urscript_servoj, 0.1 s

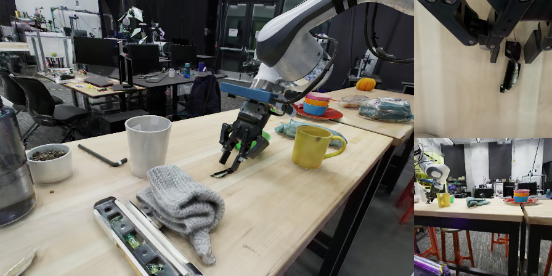R joints -2 -5 15 -135 43 125 68, 461 216 23, -8 56 -83, -99 -11 2, 35. Camera 118 571 295, 71 -58 -39, -60 -80 8
servoj([-0.0338, -0.0793, 0.2627, -2.3488, 0.7583, 2.1748, 1.1898])
rq_move(151)

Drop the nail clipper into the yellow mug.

servoj([-0.0267, -0.0808, 0.2687, -2.3823, 0.7768, 2.2143, 1.1529])
rq_move(148)
